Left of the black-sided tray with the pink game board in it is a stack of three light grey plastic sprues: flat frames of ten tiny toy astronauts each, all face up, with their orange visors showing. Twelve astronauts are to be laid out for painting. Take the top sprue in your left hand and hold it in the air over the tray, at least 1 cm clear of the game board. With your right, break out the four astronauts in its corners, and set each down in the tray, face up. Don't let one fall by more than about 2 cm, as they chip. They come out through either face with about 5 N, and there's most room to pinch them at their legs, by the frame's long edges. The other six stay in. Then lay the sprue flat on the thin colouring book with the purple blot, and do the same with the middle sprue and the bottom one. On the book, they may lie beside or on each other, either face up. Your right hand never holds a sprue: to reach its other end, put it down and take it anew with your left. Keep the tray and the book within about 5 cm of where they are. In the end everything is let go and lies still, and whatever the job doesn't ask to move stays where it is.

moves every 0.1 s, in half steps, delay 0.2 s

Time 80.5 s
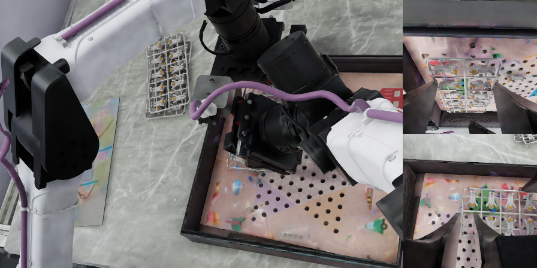C555 R442662326416552516519500598019 L452671350504600496597495475076

R465510519500510498500
R478510512500508498500
R486504510500508500500
R490500511502508500500
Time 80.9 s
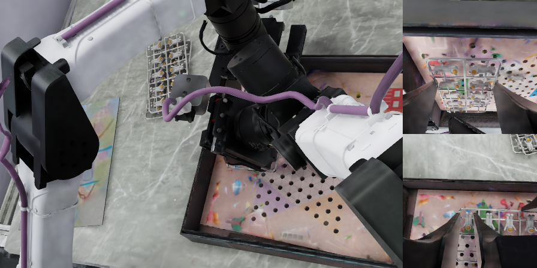C555 R438664328417553517521501598019 L452671350504600496597495475076

R490498511502508500500
R492498508502506500500
R492498508502506500500
R492496508502506500500
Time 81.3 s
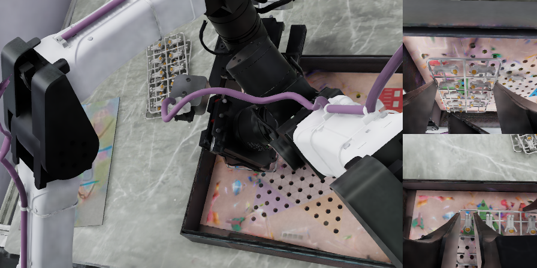C555 R438665328417553517521502598019 L452671350504600496597495475076

R492496508502506500500
R491496506
R491496504
R494498501
hold
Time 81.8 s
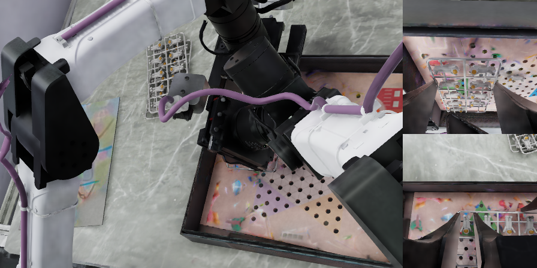C555 R437665329418554519524501597019 L452671350504600496597495475076

hold
hold
hold
R501504498
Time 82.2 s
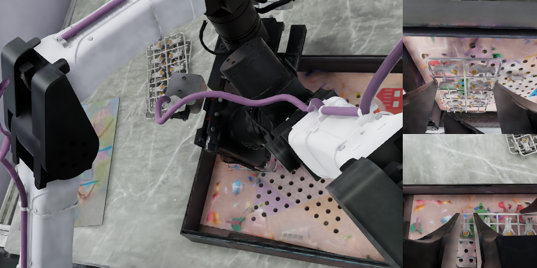C555 R437665329418553520524501597019 L452671350504600496597495475076

R501510496
R501516496498500499500
R503522495
R504524493495500495500
R504520493495498497500
R504514493
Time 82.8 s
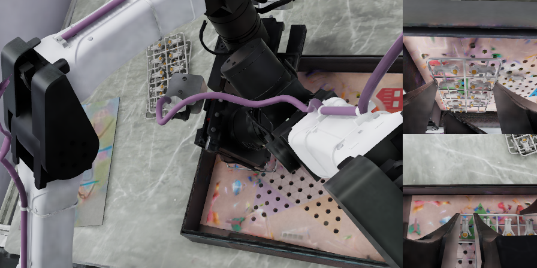C555 R437666330418554520524501597019 L452671350504600496597495475076

R504510493
R504508493
R504508493
R502508493
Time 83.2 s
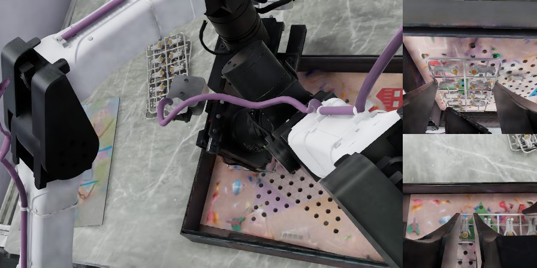C555 R437667329418554519524502597019 L452671350504600496597495475076

R502508493
R502508493
R502506493
R502506493
R502506493
R502506493
R503506495
R503506495
R503506495
R503506495
R503506497
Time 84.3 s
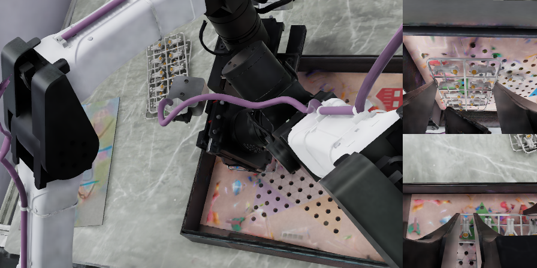C555 R437667329418554519524502597019 L452671350504600496597495475076

R505506497
R503506497
R503506497
R501504498
R504504499
R501502498
R501502498
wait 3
R502502500500502498481
R502502500500502498481
R500500502500502500489
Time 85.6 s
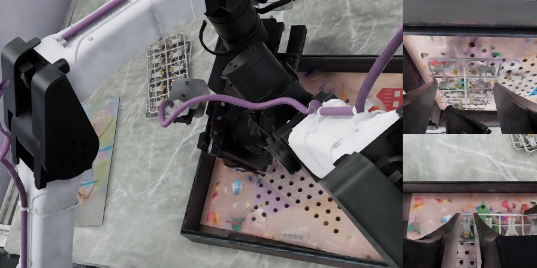C555 R437668329418555518523502597012 L452671350504600496597495475076

R500498502500502500490
R500498502500502500490
R500488502502502501490
R499480504
R500468502
R500456502502502500490
R500446502
R499434502
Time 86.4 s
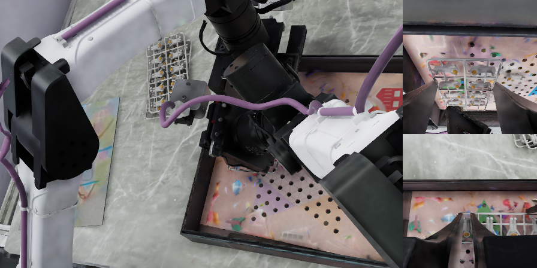C555 R437668328419555518524503597012 L453671349504600495597494476076

R512432505 L497500505
R522432507 L497500505
R560438510507500504490 L495500505
R596444512507502504490 L492500510
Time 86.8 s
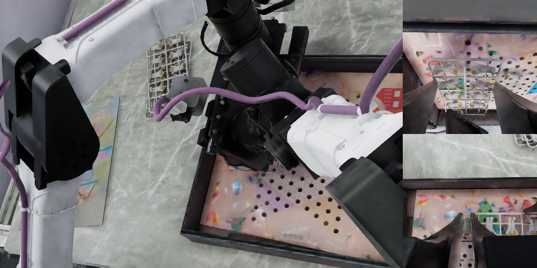C555 R439665327420557517524504597012 L454671348506600494597493476076

R637454514508504506490 L490500511505502505490
R667466517509506502490 L476500510504506509490
R646474526514502505490 L485498499
R614484528518494508490 L498498490
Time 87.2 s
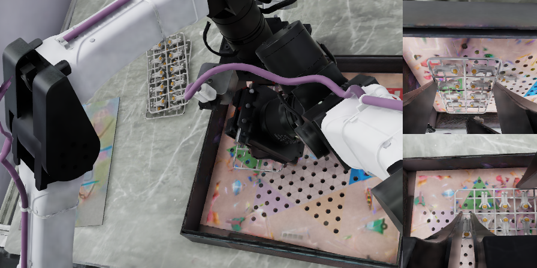C555 R460663329421558521530506595012 L452671351503600499597497475076

R578500534518490508490 L507492486495498495490
R559512541516490508490 L509484487497498495490
R531524536516488506490 L512466489498498492490
R513532528514490507490 L512448491498498492490
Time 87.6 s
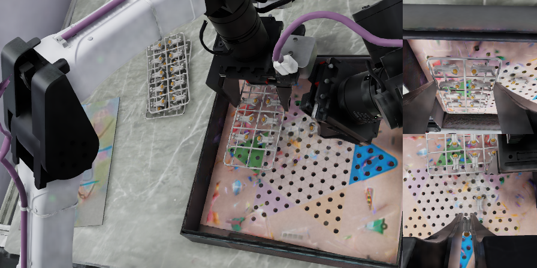C555 R475666333421557524531504595012 L451671351502600498597498474076

R500516525514490507490 L502428489500488490490
R494502524514492507490 L494412491503480489490
R496496524514494507490 L456420482503454489490
R496494524514496505490 L424432475502430489490
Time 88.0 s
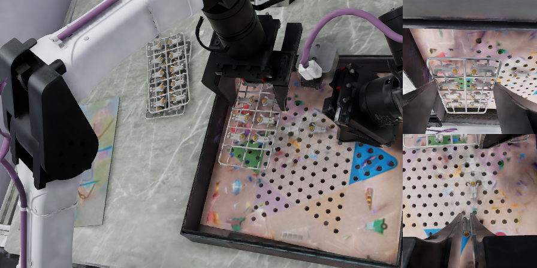C555 R477673333421557520529506596012 L449665350502600498597498477076

R496488524514496507490 L378460464500398492490
R497486523514496507490 L359476471506376490490
R497484521514498507490 L347490472510358489490
R497484521514498505490 L346494478514350488490
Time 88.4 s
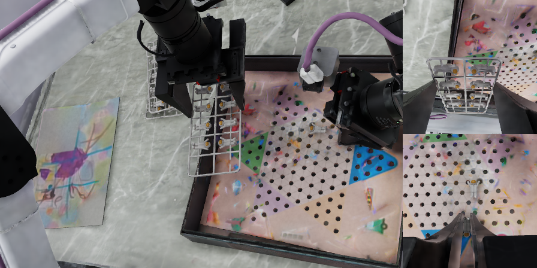C555 R477675333420557520528507596012 L426658342501600497598500521076

R497484521512498505490 L345494482516344490490
R497484521512498505490 L344498485515344492490
R497484521512498505490 L342510485513346493490
R497484521512498505490 L339520482511350495490
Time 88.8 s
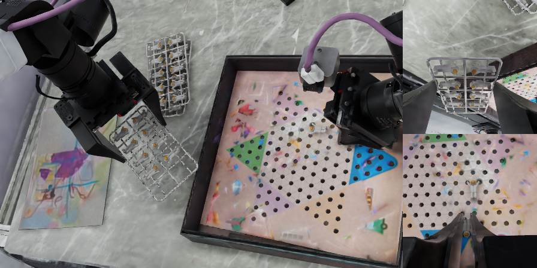C555 R477675333420557520528506596012 L400656336502600503565497576076

R497484519512498505490 L354546484509366496490
R498484517509498504490 L369562487509380496490
R497488513507498502490 L401574498507408496490
R498490509 L421574507510426498490
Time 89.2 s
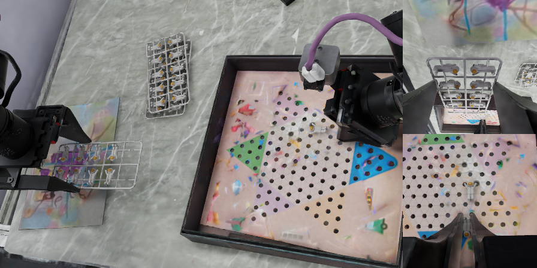C555 R477674335419555521528504596012 L374661330498600506498494600076

R498492507 L451564520512452499490
R499494506 L473560525510468500490
R499496504 L489550523503482497490
L497546519499488494490
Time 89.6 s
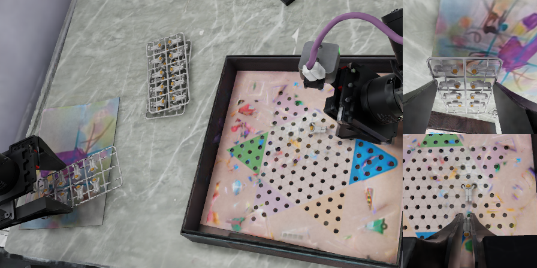C555 R476673335419554521527502596011 L364671328496600507470492595076

L499534515497490495490
L502528510497490495490
L504520507499492494490
L504516507499492494490
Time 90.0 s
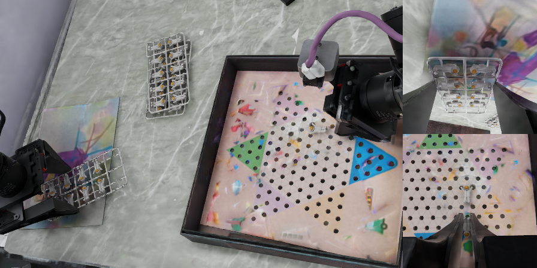C555 R476673336419554522527502596011 L363675329496600505468494594076

L505514505499492494490
L505514505499492494490
L505512505499492496490
L505512505499494496490
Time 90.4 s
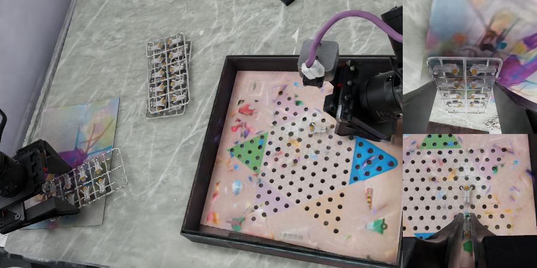C555 R476673336419554522527502596011 L363676329496600505467494594076

L505510505499494496490
L507506502501496496490
L505502503
L504500501
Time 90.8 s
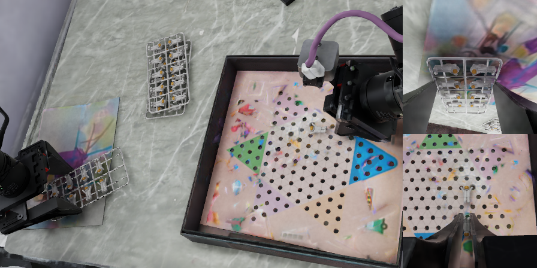C555 R476673336419554522527502596011 L363677330498600504465495593076

hold
hold
hold
hold
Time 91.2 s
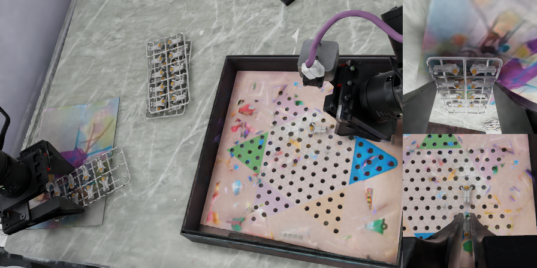C555 R476673336419554522527502596011 L363677330498600505464495593076

R500500500500500500514 L500500500500500500514
R500500500500500500508 L500500500500500500512
R500500500500500500507 L500500500500500500512
hold
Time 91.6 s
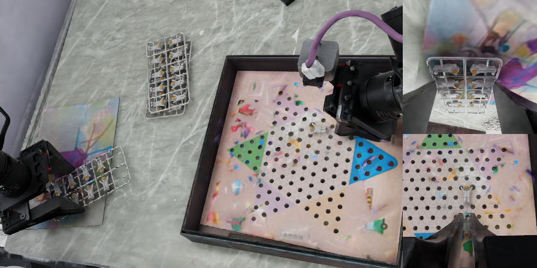C555 R476673336419554522527502596020 L363677330499600505464495593086

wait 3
R500492502502500500500 L499492502502500501500
R501484504504500501500 L497484505507500502500
R499472506509500502500 L496472507512500505500
R499462506511500502500 L496462509516500506500
R499450506511500502500 L498460507512504505500
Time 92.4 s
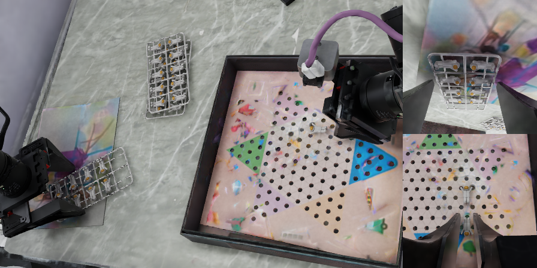C555 R476673336419554522527502596019 L363676330498600506464493593087

R499440506511500502500 L500464500505508503500
R499438504509500502500 L506474499498532500500
R500442502 L509474502498554500500
R501456498 L513474511498596500500
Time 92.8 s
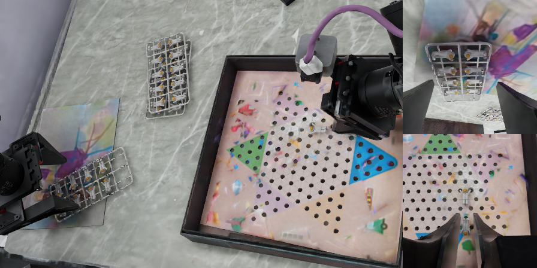C555 R476667337418553524527498596019 L363672331497599511469489594087

R501466496 L517482512496626501500
R501474496 L525488510492654502500
R501478498 L529492507493670504500
R501478498 L528490505495680505500
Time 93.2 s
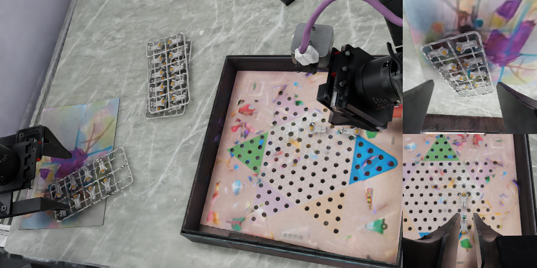C555 R476665337418553524527499596019 L365670332501600510511490599087

R500476500 L524490506495682505500
R500478502 L520492507496684507500
R500486502 L517494510498684507500
R500496500 L515496513500684508500
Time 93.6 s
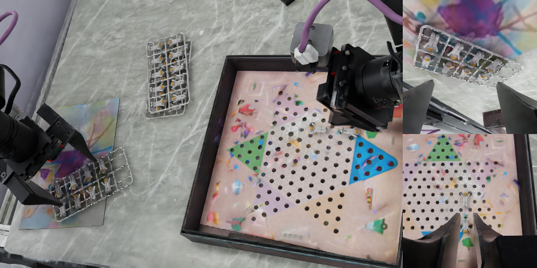C555 R476662337418552524527497596019 L371670332506600503587493550087

L512496516502682510500
R501504498 L513498519504682509500
R501504498 L512502522506680509500
R502504500 L510508522508666508500
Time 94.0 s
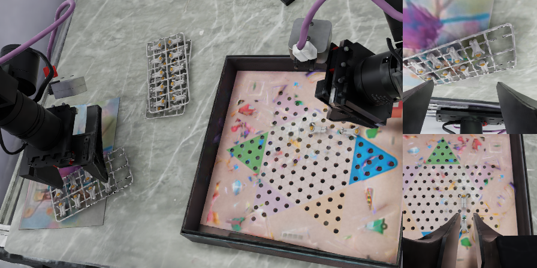C555 R476661337418552525527497596019 L374671332505600499597495478087

R500504498 L509510520510652506500
R500504498 L508508523511620503500
L508506525513594503500
L508506523509560502500
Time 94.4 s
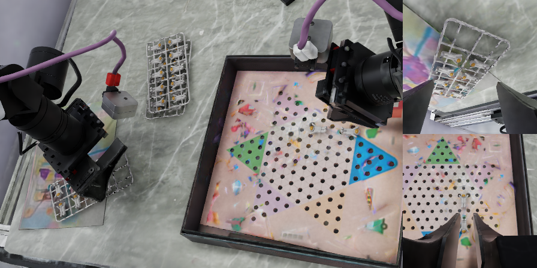C555 R476661337418552525527497596019 L375673332502600496559496419087

L506506517506538501500
L504500517506522501500
L505500513504516501500
L504500509502512501500
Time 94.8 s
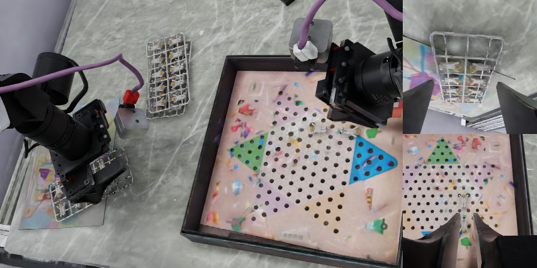C555 R476661337418552525527497596019 L376675334501600498540498408087

L504498507502510501500
L506498507502508501500
L506498507502508501500
L503500505502506500500
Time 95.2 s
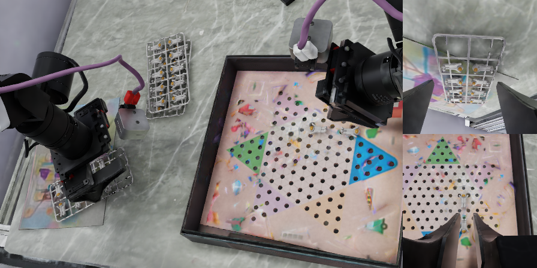C555 R476661337418552525527497596019 L376675334501600498538498407087

L503500505
hold
hold
hold
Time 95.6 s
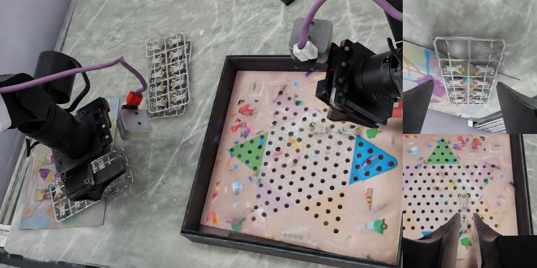C555 R476661337418552525527497596019 L376675335501600499536499407087

hold
L511506502499500504500
L521512503498502511500
L520518499496502509500
L510522498494496508500
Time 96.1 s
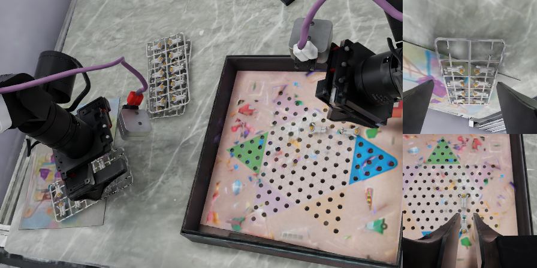C555 R476661337418552525527497596019 L377675335499600499533499406087

L498516499495492505500
L495514497495492503500
L496508499497492503500
L498504500499494502500
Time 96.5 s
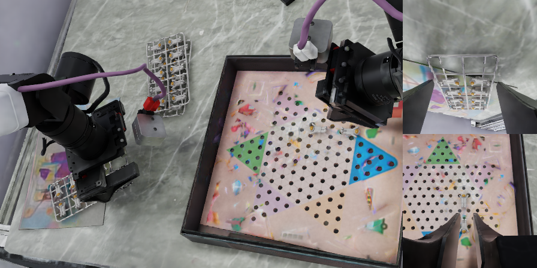C555 R476661337418552525527497596019 L379678334497600496532497405087

L498502500499494502500
L498502500500494500500
L498502500500494500500
L498502500500494500460
L498500500498494500460
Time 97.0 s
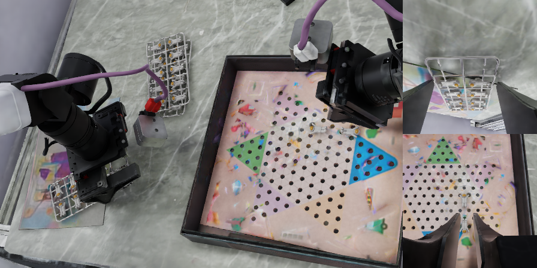C555 R476662337418552524527497596019 L379678334496600496532497405087

L498500499498496500460
L498500499498496500460
L498500499498498500460
L500490502502498500490
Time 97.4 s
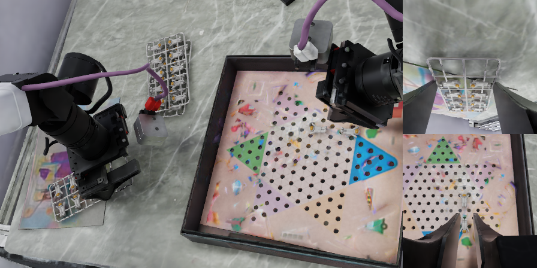C555 R476662337418552524527497596019 L379679335496600496533497406076

L501480504508500498490
L514454507508496498490
L527428510508492498490
L562398520507478496490
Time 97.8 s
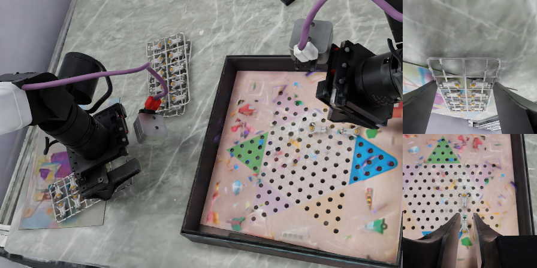C555 R476662337418552524527497596019 L379678334496600495535497406076

L596384522505466497490
L634400519501450496490
L657430509493434496490
L667470502484424496490
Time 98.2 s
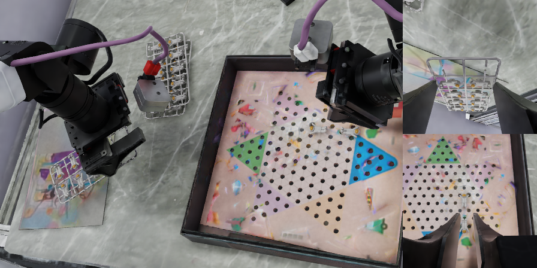C555 R476662337418552524527497596019 L396661343500600503547503412076

L672490503484416496490
R485498487 L673502507488412495490
R469496475498498500500 L676506512492412494490
R444492456 L663516511492418494490
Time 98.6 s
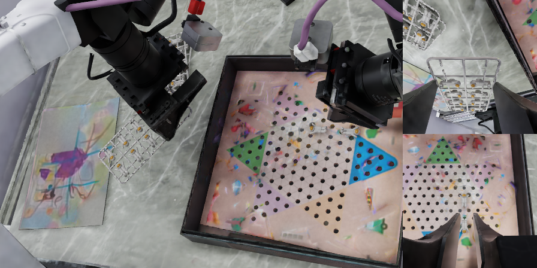C555 R476662337418552525527497596019 L420660347501600499571498430076

R423478447500496500500 L650524508493426496490
R416468451 L615526500493438496490
R419462464508502500500 L588524497493450498490
R429470489508506500500 L551518491494466499490
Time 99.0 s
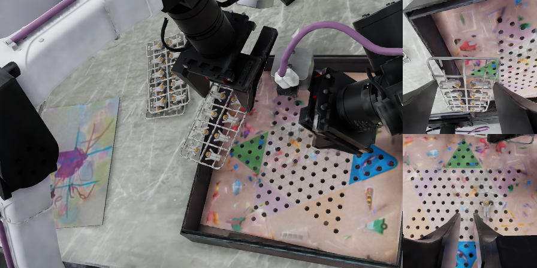C555 R464664325417553516521503598019 L447666352504600498592495461076

R435482506508508500500 L529512493496478501490
R447490519506510499500 L514508488496490501490
R454496530506510499500 L507504488
R471500532506510499500 L508502490
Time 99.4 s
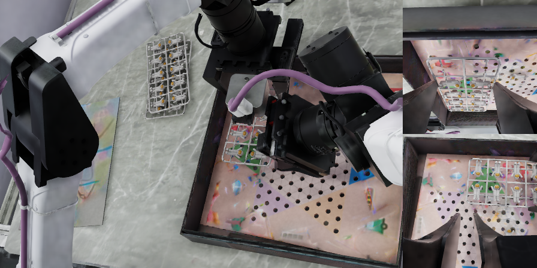C555 R455662322416552515519502598019 L451670352504600497596495473076

R481494533506510499500 L508502490496502501490
R489486531508510500500 L508500490
R491484529508508500500 L508500490
R490482527508506500500 L508496490
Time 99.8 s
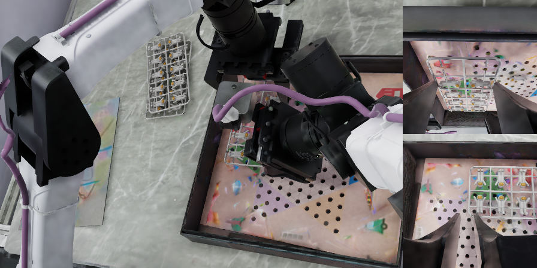C555 R452666322417554515521504598019 L451671352503600496597496474076

R490482525508506500500 L508490490
R490480525510506500500 L506490492
R490478525510506500500 L505492497
R492478525510504500500 L502492500
